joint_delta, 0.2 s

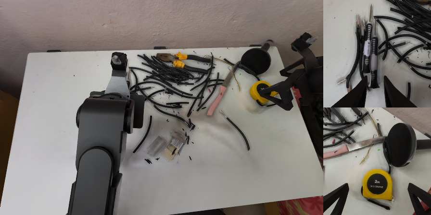R joints -29 26 9 -75 -36 34 73, 525 -271 64, 40 30 -86, 59 -81 -1, 95. L joints 19 3 -11 89 1 4 -79, 495 114 42, 48 -7 -88, -14 -99 1, 26. Camera 329 79 459, 34 -12 -93, -9 -99 10

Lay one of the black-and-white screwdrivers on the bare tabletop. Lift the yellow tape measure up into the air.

R502504498504501500498501 L498500498497497500499501
